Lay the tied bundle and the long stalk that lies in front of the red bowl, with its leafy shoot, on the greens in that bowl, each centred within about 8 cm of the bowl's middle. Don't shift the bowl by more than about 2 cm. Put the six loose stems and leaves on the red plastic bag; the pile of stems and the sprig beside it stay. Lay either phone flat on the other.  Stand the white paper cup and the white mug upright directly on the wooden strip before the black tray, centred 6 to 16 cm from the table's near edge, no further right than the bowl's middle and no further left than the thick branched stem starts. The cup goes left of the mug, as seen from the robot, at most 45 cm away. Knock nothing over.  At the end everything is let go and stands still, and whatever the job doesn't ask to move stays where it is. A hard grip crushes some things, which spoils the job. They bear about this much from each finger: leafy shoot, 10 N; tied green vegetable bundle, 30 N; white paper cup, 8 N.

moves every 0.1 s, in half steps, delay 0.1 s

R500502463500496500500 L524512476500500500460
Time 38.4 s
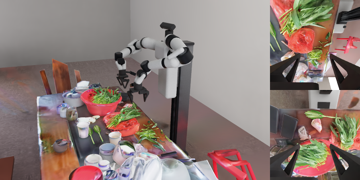C520 R475671740504600497536496407089e503604815 L505670656502600500593498536090e575580624

R503504426501490502500 L549524453500500500460
R508506377498484501500 L584538420499498498460
R503502350497480503500e435566387 L601546406500498500476
R501500338497478503500e431540367 L610548395499496498492
R491492339498478507500 L612550391
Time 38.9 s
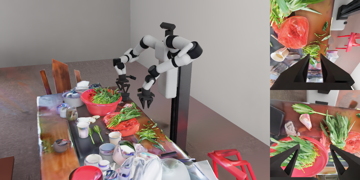C520 R476675713505600499547497412089e494618796 L523678639501600501594499534030e588573627

R493508345498478507500 L607556400497498500500
R507530349498476504500e467514351 L604562406
R510562367500476503500e484510361 L597580414
R505578380497476503500 L590594423
R508580411498482501500 L568590450
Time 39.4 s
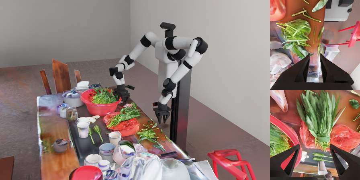C520 R473689678499600502564502423089e487624763 L550697613501600498593499536030e593571629

R519572433497486497500e515512419 L545578472
R513534463496492498500e505496459 L513544491
R504506486 L497516503
R502492493 L494502500
R503496497 L496500498
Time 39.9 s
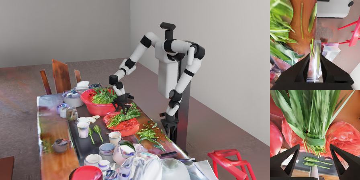C520 R475697672500600501566500425089e489627751 L554705611502600500593498535030e590577627

L496500501
R502496499 L496500501
hold
hold
hold
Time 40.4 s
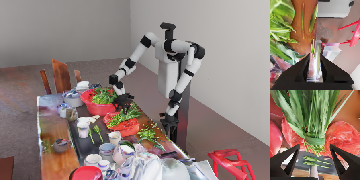C520 R475696672500600500567500426089e489627751 L554705611502600500594499535030e590577627

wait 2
R500520497
R499542496
R502548496
R503542497
R503534495
R505534496
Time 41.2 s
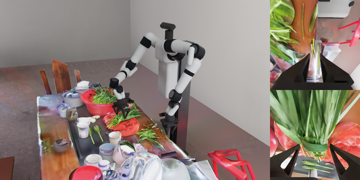C520 R474705672498600501568502426089e491630748 L554705611502600500594499535030e590577627

R504522499499502496495
R503508500499502496495
R502500496499502498491
R503502497499502498491
R502502499499502498491
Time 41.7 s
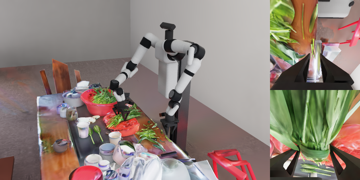C520 R474708672499600501568501426077e492631747 L554705611502600500594499535030e590577627

R500504500499502498491
R500502500499502498491
R502502499499500498491
R502500499499500498491
R502500499500500500491
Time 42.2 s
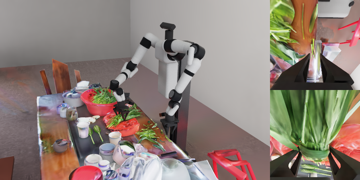C520 R475708672500600500567501426067e492631747 L554705611502600500594499535030e590577627

R500500500500500500495
R500500500500500500495
R500474500500500500495
R500450500500500500506
R494414500
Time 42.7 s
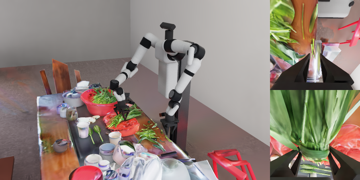C520 R476704671503600499567498426066e490628749 L554705611502600500594499535030e590577627

R490392503
R488396505e462418520
R487410506502498506500e465412512
R487448506
R489478502
